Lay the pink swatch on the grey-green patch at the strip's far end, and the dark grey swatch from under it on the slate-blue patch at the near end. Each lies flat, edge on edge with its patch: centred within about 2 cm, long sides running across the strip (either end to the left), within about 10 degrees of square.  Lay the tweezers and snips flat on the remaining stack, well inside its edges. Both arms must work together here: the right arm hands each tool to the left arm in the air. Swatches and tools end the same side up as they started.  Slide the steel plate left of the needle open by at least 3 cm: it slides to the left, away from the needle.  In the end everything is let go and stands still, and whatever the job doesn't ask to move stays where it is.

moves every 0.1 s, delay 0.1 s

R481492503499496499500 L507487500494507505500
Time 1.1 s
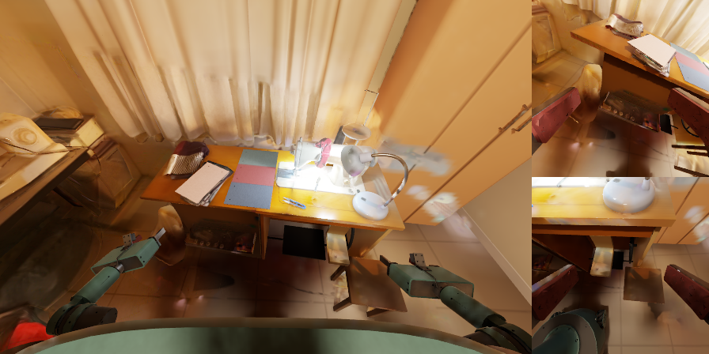C547 R603652298501571571600505494086e609621177 L396651321503548588595471513086e398628188 E500547

R461484505499492498500 L515471502489514510500
R456481507499491499500e512516533 L517465504489517511500
R456481506499491498500e517518542 L517466503488517511500
R457481506499490497500 L516465503488516511500
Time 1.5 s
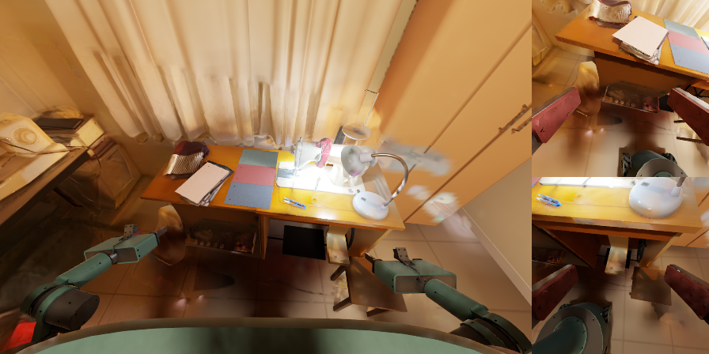C547 R586645300494573568600503505086e609627189 L403640320513565575599485496086e386633208 E500547

R457482506499490498500 L515464504489516511500
R456481507499490498500e492518556 L515463504489517511500
R456481507499491498500e492515563 L515463504489517511500
R477488504500494498500 L507476504495509507500
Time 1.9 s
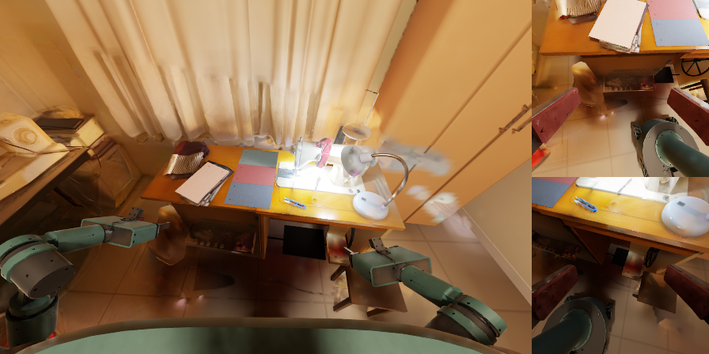C547 R567638303487575565598500519086e606634207 L410627320519581556596497472086e378634243 E500547

R495497500 L500490504501502502500
L498498501
L499498501
L499498501
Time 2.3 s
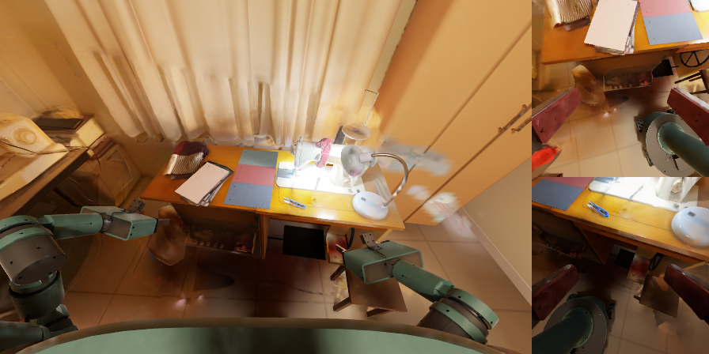C547 R564636304485574565598501521086e605635215 L411625321518581556596499471086e377631255 E500547

L499498500
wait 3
B505501499
B509502496
B514503495
B517504494
B518505493
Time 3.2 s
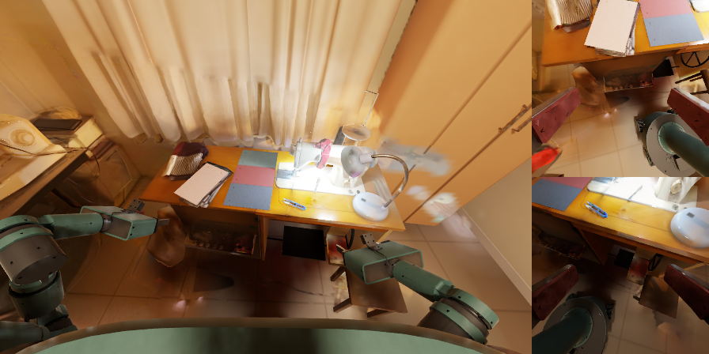C546 R568636313485574565598501521086e609635223 L415624331518581556595499470086e381631264 E500547

B518505492
B518505492
B518505492
B518505493
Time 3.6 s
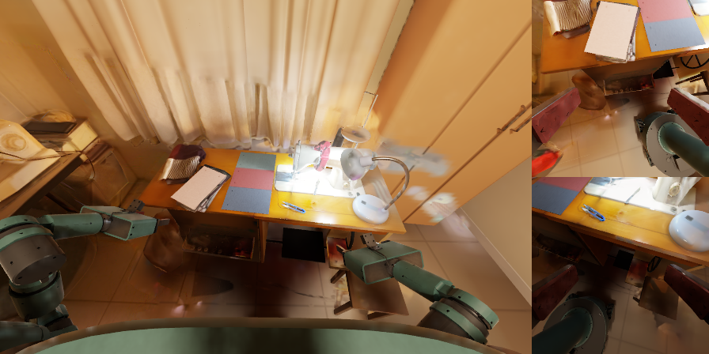C546 R567637310485574565598501522086e608636221 L413625327518581556596499471086e380632260 E500547

B518505493
B518505493
B518505492
B518505492
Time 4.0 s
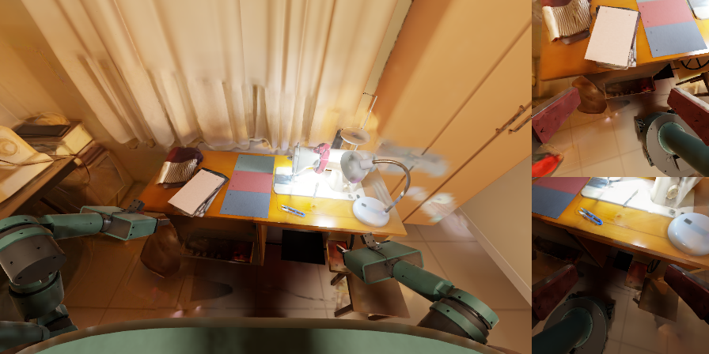C547 R566639308486574565598501521086e607638219 L413627327519581556595499470086e379634260 E500547

B518505492
B517504492
B517504492
B517504493
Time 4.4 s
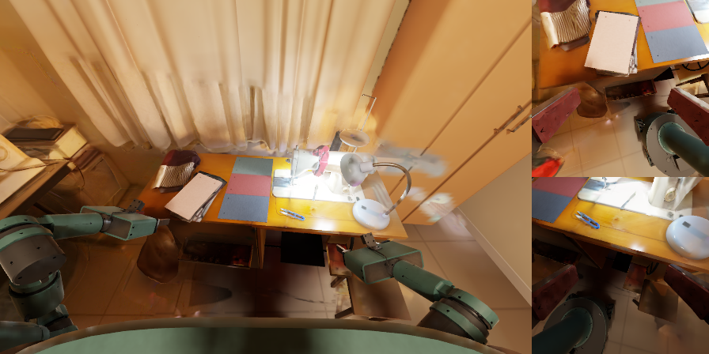C546 R568638315485574565598501521086e609636225 L415626333518581556595499470086e381633266 E500547

B518505493
B518505492
B518505492
B518505492
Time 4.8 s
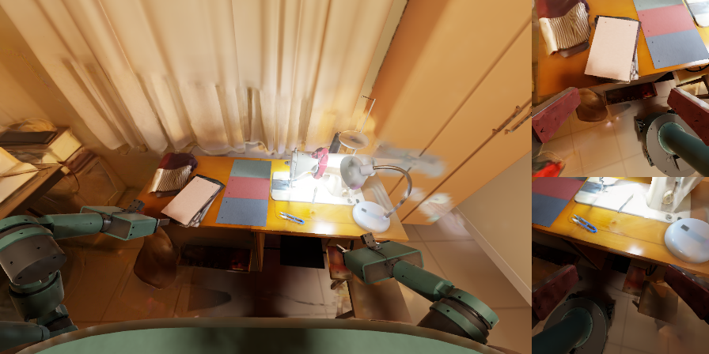C547 R565638310485574565597501522086e607636221 L411625326518581556596499471086e378632259 E500547

B518505492
B518505493
B518505493
B518505493
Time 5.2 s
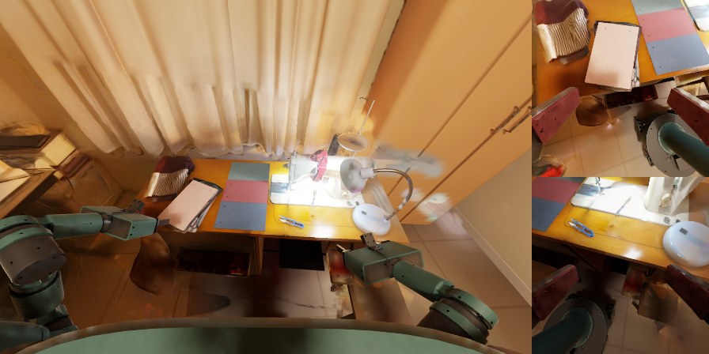C547 R565643308485574565598501521086e606642219 L412631326518581556596499471086e378638259 E500547

B517505493
B517505492
B517504492
B518504492
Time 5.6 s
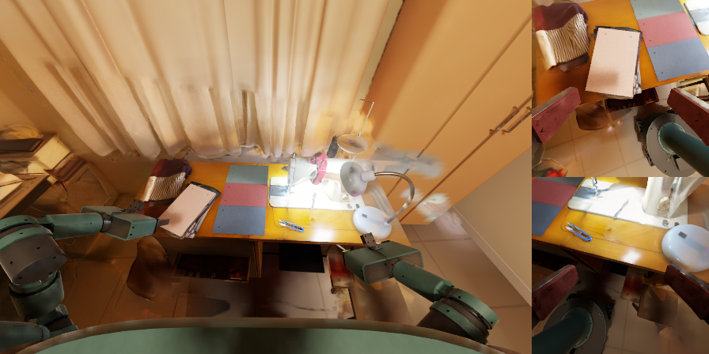C546 R565636310484574565597501523086e607634222 L411624325517581556596499472086e378631258 E500547

B518504492
B518505492
B518505492
B518505493
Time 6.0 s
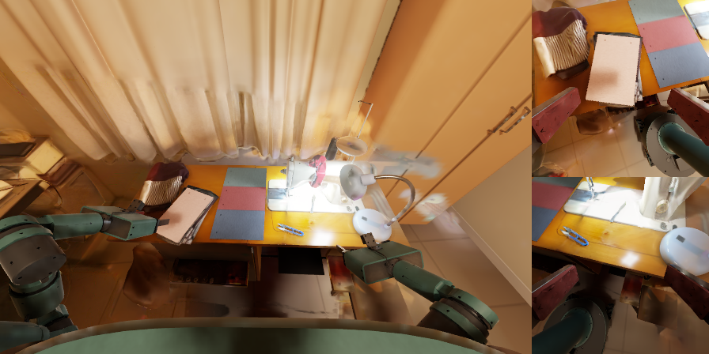C546 R567638309485574565598501522086e609637220 L414626325518581556596499471086e380633258 E500547

B518505493
B518505493
B518505492
B517505492
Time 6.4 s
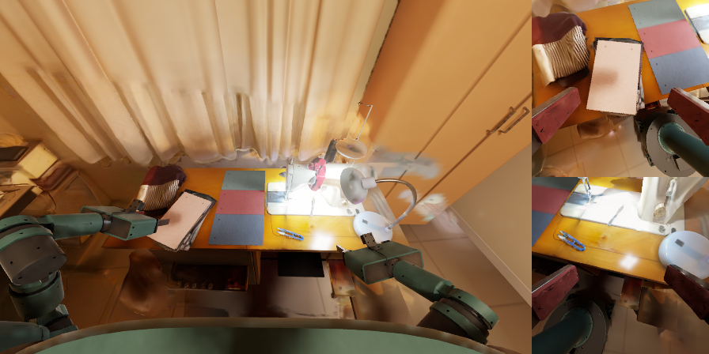C547 R563637306485574565598501522086e605636217 L409625323518581556596499471086e376632256 E500547

B517505492
B517505492
B518505493
B518505493
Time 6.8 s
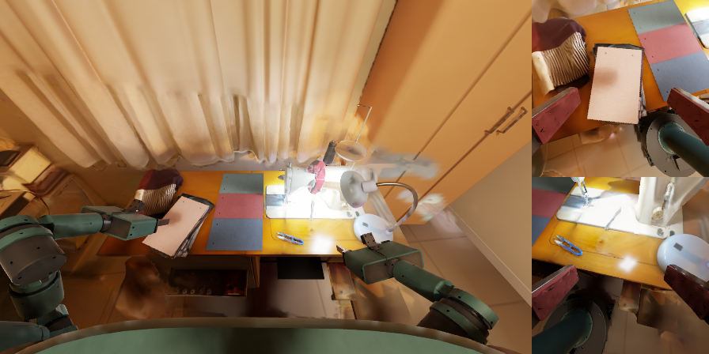C547 R564634307485574565598501522086e605633218 L410622324518581556596499471086e377629257 E500547

B518505493
B518504492
B513503494
B508502496
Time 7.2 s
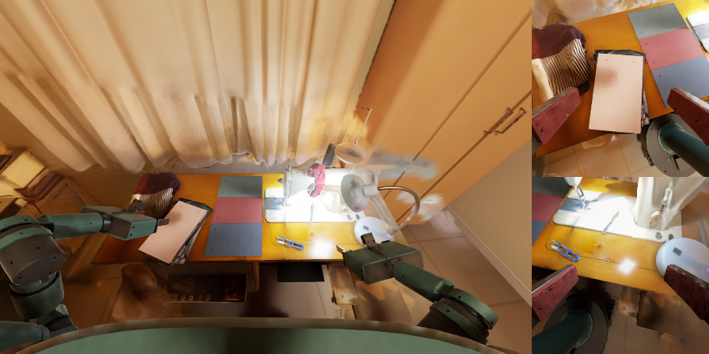C547 R564638310485574565598501522086e606636221 L410626327518581556596499471086e377633259 E500547

hold
hold
hold
hold
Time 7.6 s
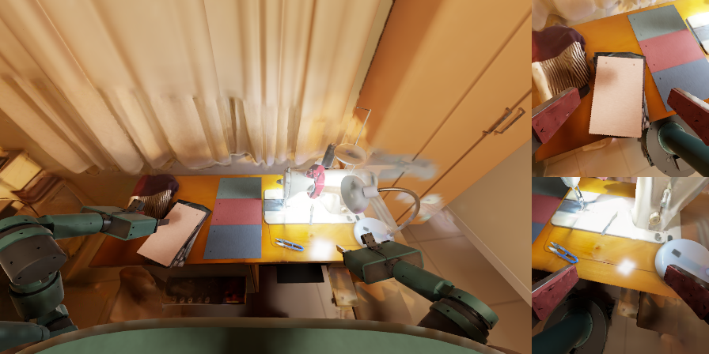C547 R564638310485574565598501522086e606636221 L410626326518581556596499471086e378632261 E500547

L509518501488502504480
L518535502477503508480
L522536503475503508473
L523536502475503508478
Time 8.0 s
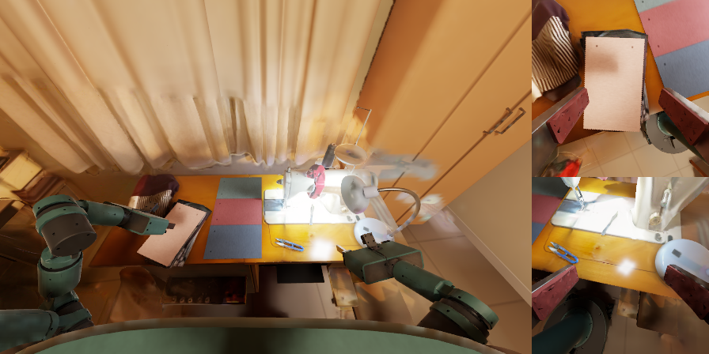C547 R564638310485574565598501522086e606636220 L416638326510595531595500467055e382630269 E500547

L521535502477503508474
L519535502478503507480
L513530502486502504490
L506524501495501502495
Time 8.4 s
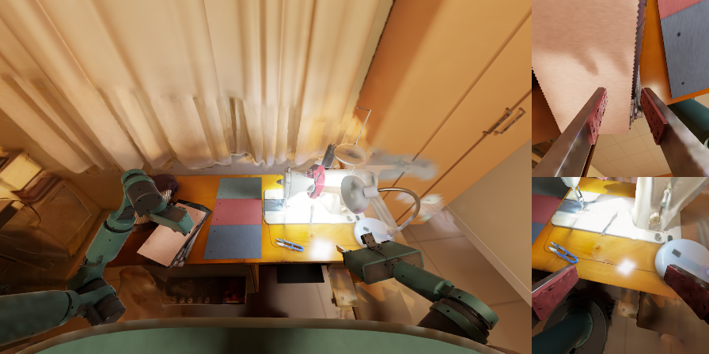C547 R564638309485574565598501522086e606636220 L424653327501600501593499464029e391627277 E500547

L502517500
L500511500
L500506500
hold
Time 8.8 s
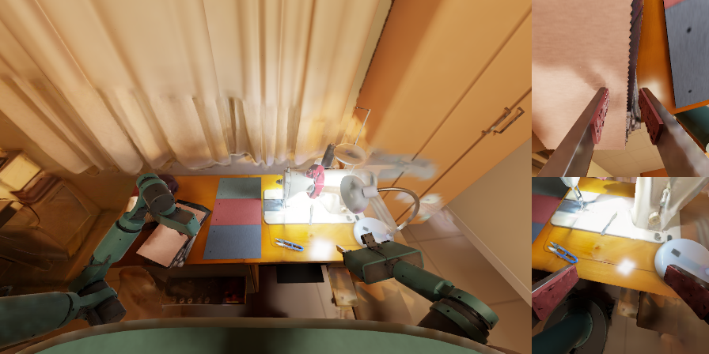C547 R564638310485574565598501522086e606636220 L425658327501600500593499464028e391628276 E500547

hold
hold
L500501500
L500503500
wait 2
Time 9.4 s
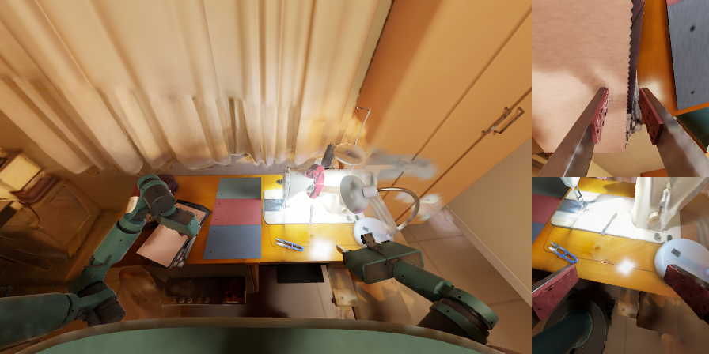C547 R564638310485574565598501522086e606636220 L425659327501600500593499464028e391628276 E500547

hold
hold
L500500500500500500481
L500500500500500500481
L500499500500500500494
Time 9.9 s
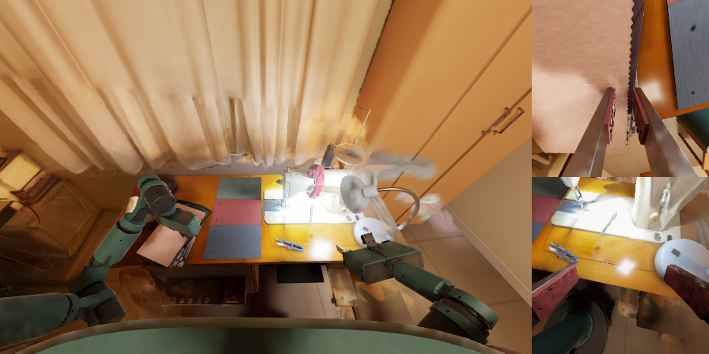C547 R564638310485574565598501522086e606636220 L425659327501600500593499464010e391628276 E500547

hold
hold
hold
L499493501
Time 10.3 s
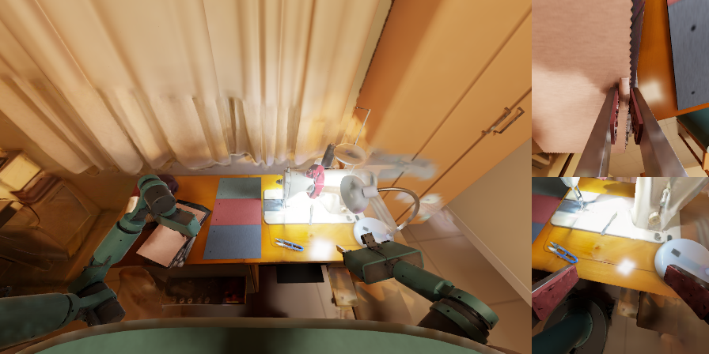C547 R564638310485574565598501522086e606636220 L425659327501600500593499464009e391628276 E500547

L498485501
L495482502
L491482504
L488481505
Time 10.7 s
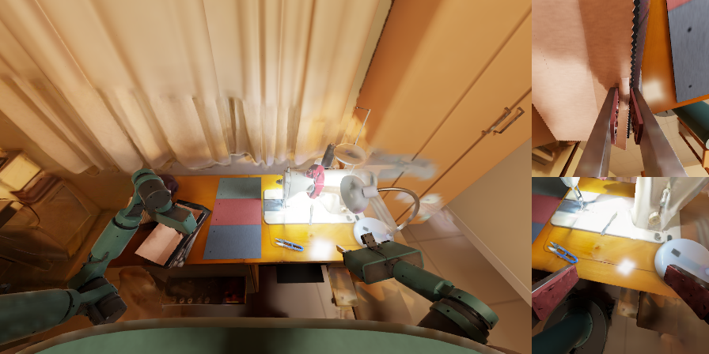C547 R564638310485574565598501522086e606636220 L421653327500600499593500464009e391626279 E500547

L487481506
L493489504
L498497501
hold
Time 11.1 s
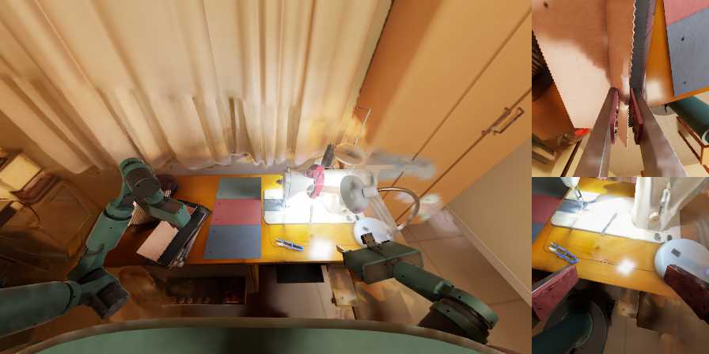C547 R564638310485574565598501522086e606636220 L419648329501600500593499464009e391624282 E500547

hold
hold
L509493514501505503491
L517485528503510506491
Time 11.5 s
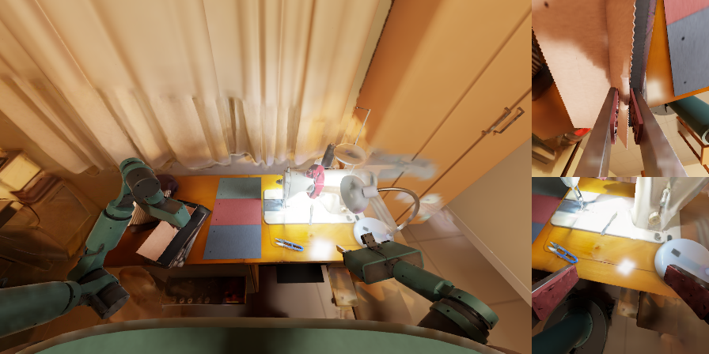C547 R564638310485574565597501522086e606636221 L419647331498600499592502462009e392621285 E500547

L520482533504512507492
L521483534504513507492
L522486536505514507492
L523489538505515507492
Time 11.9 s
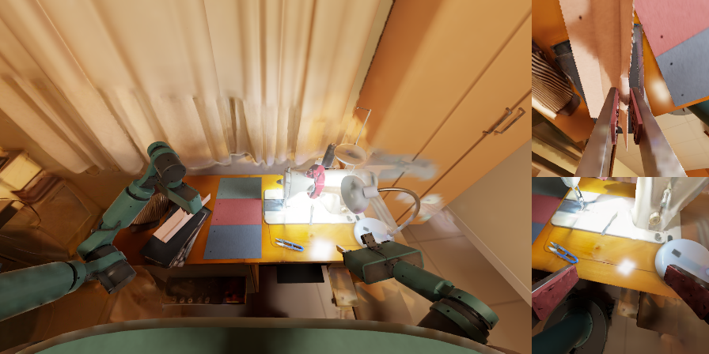C547 R564638310485574565598501522086e606636220 L428641346488599507582514444000e396611296 E500547

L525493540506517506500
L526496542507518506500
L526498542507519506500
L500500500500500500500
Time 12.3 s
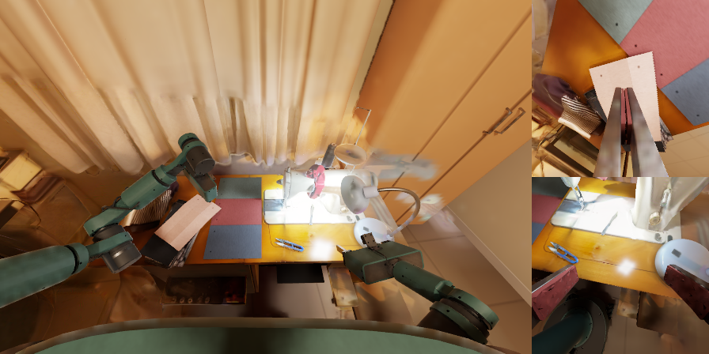C547 R564638310485574565598501522086e606636220 L440640363483596520561527425000e401603303 E500547

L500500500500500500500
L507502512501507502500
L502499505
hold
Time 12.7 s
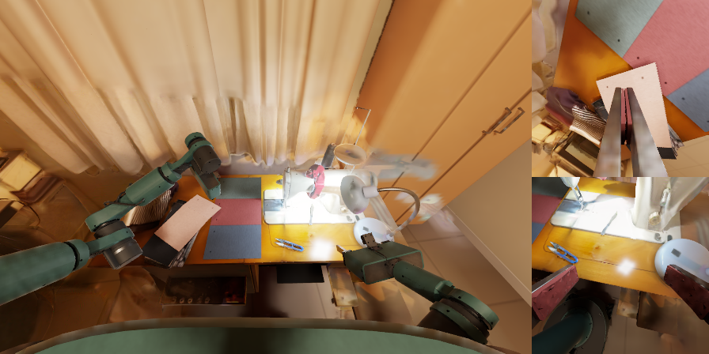C547 R564638309485574565598501522086e606636220 L440640364483596520560527425000e402602303 E500547

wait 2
L496511478496492495514
L492523455492483490511
L490529449490482489513
L490529450491482489509
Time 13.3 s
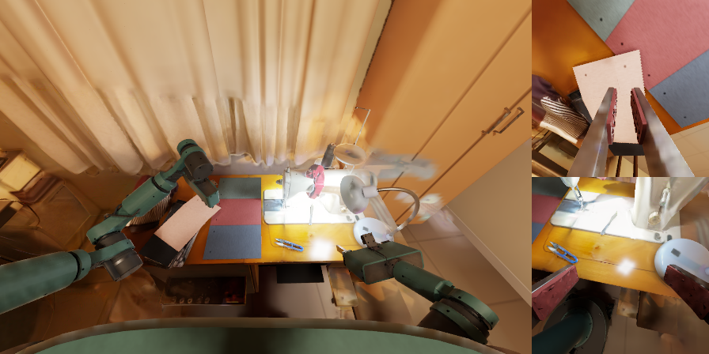C547 R564638309485574565598501522086e606636220 L438647349492599509576512436018e400611297 E500547

L492527462493486492508
L495525473494491494505
L498520486497496497500
L499518496
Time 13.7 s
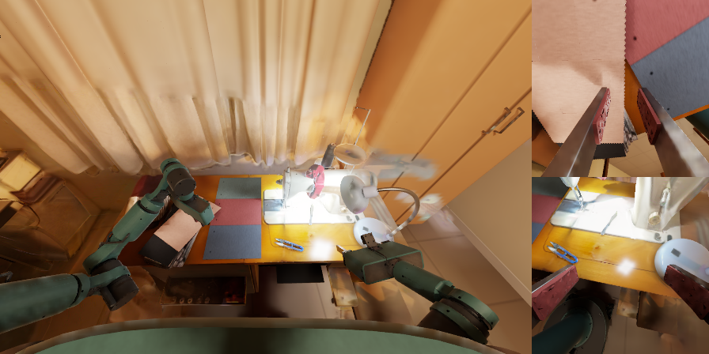C547 R564638309485574565598501522086e606636220 L436657337501600500586499449025e398621286 E500547

L499510499
L499502499
hold
hold
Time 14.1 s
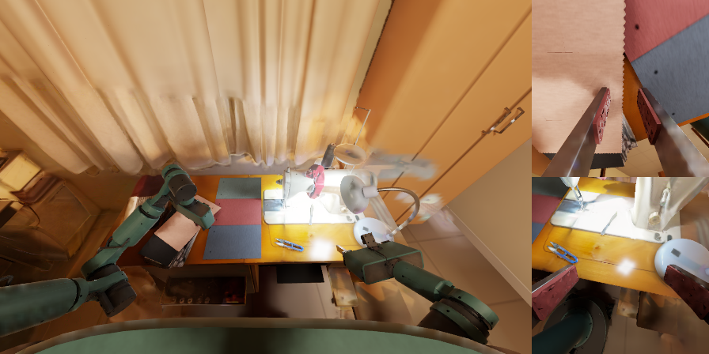C547 R564638309485574565598501522086e606636220 L436660336501600499586499449025e397622285 E500547

L498501502
L496501503
L497500502
hold
hold
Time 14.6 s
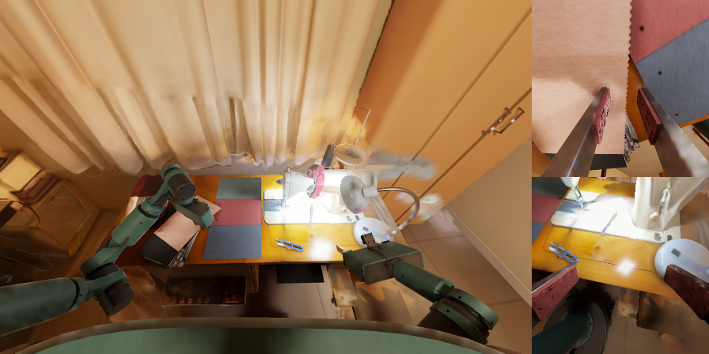C547 R564638309485574565598501522086e606636220 L435660337500600500586500449025e396622285 E500547

hold
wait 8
L500500500500500500475
L500500500500500500475
L500500500500500500489
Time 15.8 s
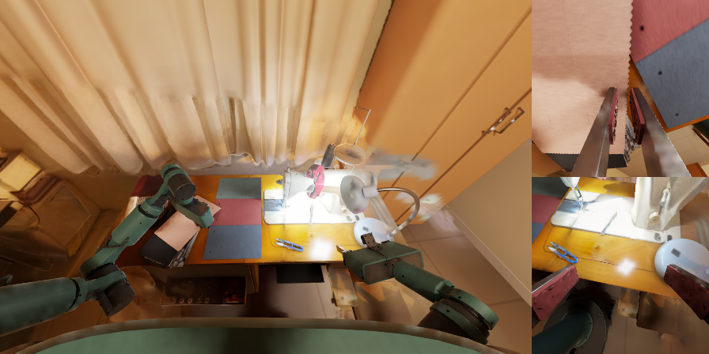C547 R564638309485574565598501522086e606636220 L435660337500600500586500449009e396622285 E500547

L500500500500499500492
L500500500500500500492
L500500500500500500492
L500492500
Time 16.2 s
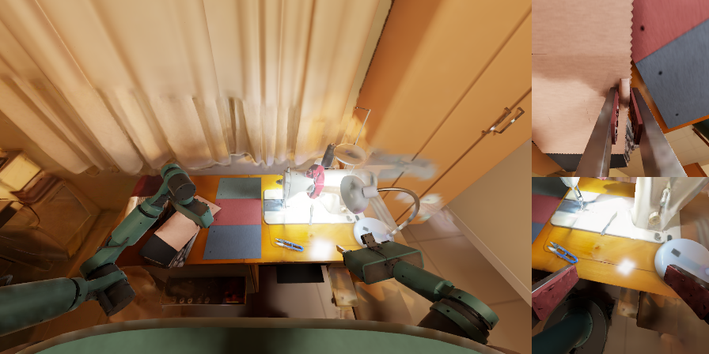C547 R564638309485574565598501522086e606636220 L434660337500600500586500449009e396622285 E500547

L500483500
L498479502
L496477503
L494476503
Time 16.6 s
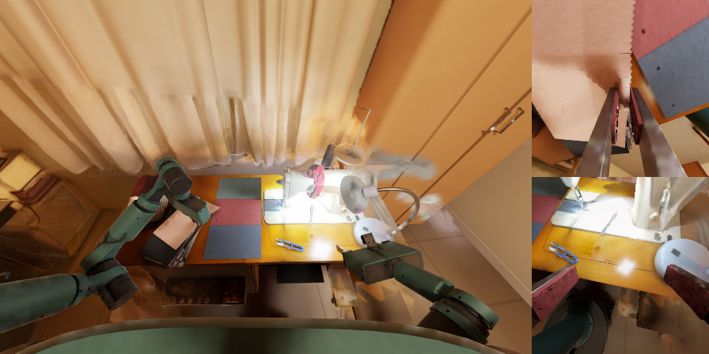C547 R564638309485574565598501522086e606636220 L432652338500600500586500449009e397619288 E500547

L494476504
L497486503
L500496501
hold
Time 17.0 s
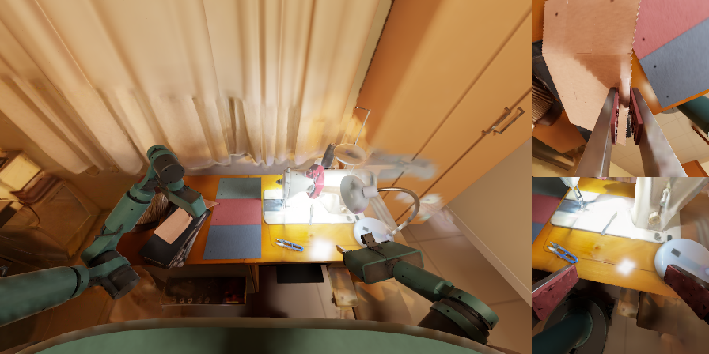C547 R564638309485574565598501522086e606636220 L431645339500600500586500449009e397617291 E500547

hold
hold
L507493516503506503492
L515486531505511507492
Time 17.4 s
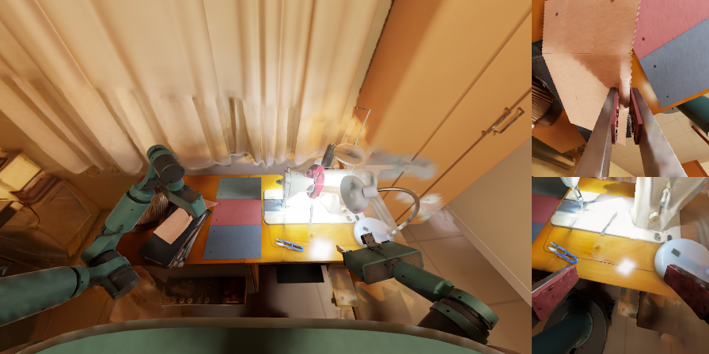C547 R564638310485574565597501522086e606636221 L432645341498600501584502446009e398614293 E500547

L519484537506513509492
L520486539507515508492
L521490542508517507492
L523494544509519508492
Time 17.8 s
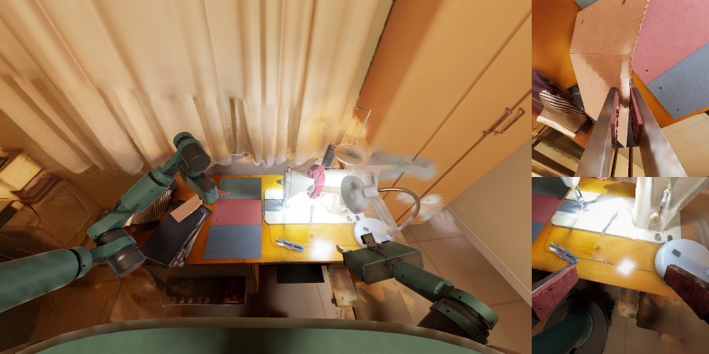C547 R564638309485574565598501522086e606636220 L441640358488598513568518429009e404603302 E500547

L524496546509520507492
L524497547510520506492
L524497547511521506492
L525497546511521505492
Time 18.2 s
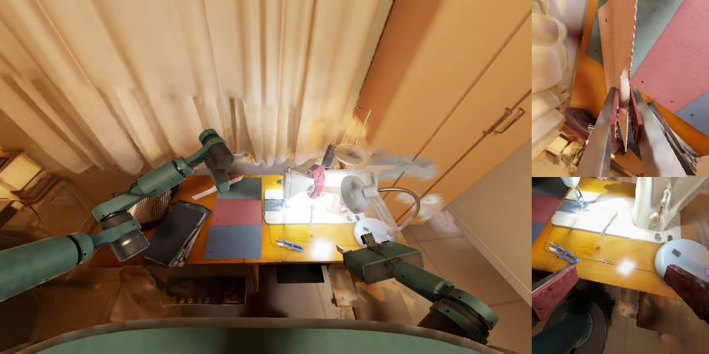C547 R564638309485574565598501522086e606636220 L452639378485594532540535415009e410593308 E500547

L525497546511520504492
L525498546511521503492e518493500
L524499540510519502492e516498498
L523500533508517501492
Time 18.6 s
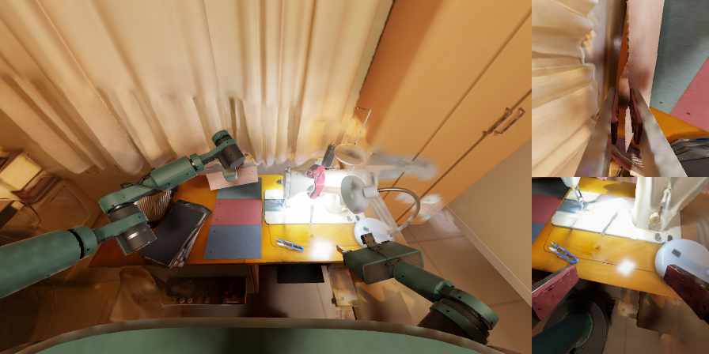C547 R564638309485574565598501522086e606636220 L462639398494586550511551415009e415589309 E500547

L514505505502511500492
L506509479496504499492
L501519469493502500492e498525489
L500523467493500500492e500528486
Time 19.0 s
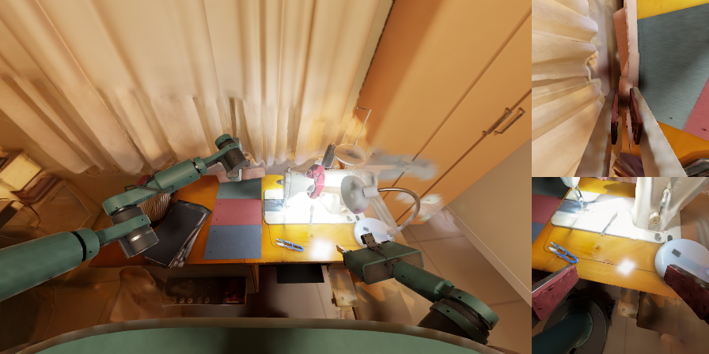C547 R564638309485574565598501522086e606636220 L467642394500587549501549413009e416593307 E500547

L501527467492500500492
L501529469492500500492
L500528474492500500492
L500527478492500500492
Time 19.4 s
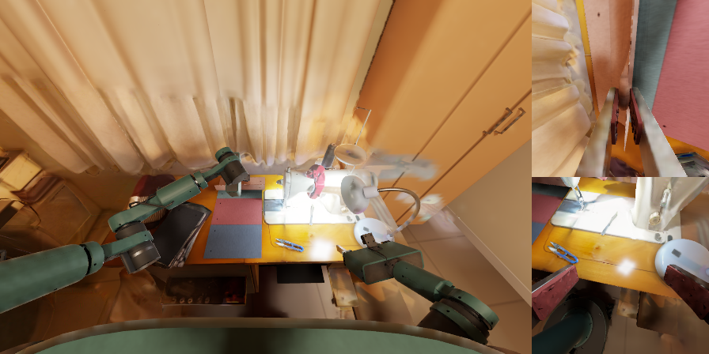C547 R564638309485574565598501522086e606636220 L468654380501592538502538408009e416602302 E500547

L500523483496500500492
L500520487e502516488
L500511494e503510492
L501504498
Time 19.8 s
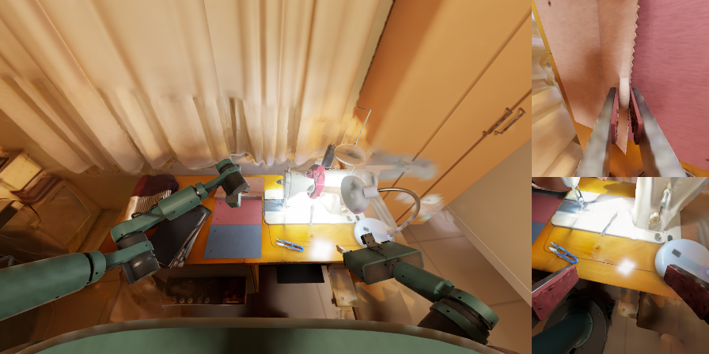C547 R564638309485574565598501522086e606636220 L466663375499594534502534406009e415606299 E500547

hold
hold
hold
L500499500499500500518
